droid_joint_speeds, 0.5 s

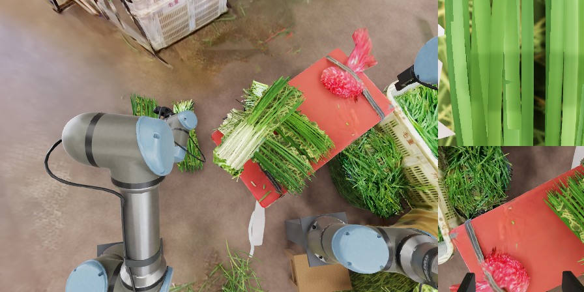R joints -101 -83 -103 -83 90 166, 406 -575 712, 0 1 -100, -4 100 1, 87. L joints -104 -144 -112 -24 140 -12, 509 308 276, 10 76 -64, -8 -64 -77, 88. Camera 148 -20 1329, 25 -1 -97, -13 -99 -2

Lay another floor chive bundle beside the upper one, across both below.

[0.00, 0.00, 0.00, 0.00, 0.00, 0.00, 0.00, -0.23, 0.69, -0.16, -0.45, -0.02, 0.10, 0.00]
